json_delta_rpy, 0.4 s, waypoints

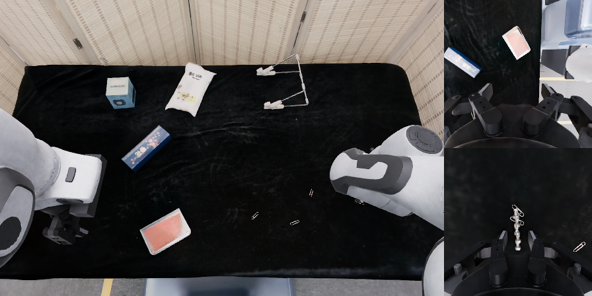R 465 -403 21, 0 0 -100, -35 94 0, 38. L 324 249 301, -4 1 -100, -100 0 4, 85. Camera 218 -27 844, 40 3 -91, 3 -100 -2

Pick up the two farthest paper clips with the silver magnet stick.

{"right": {"position": {"x": -1.0, "y": 0.1, "z": 73.2}, "rotation": {"roll": 0.0, "pitch": 0.2, "yaw": 0.0}, "grip": 0.44}}
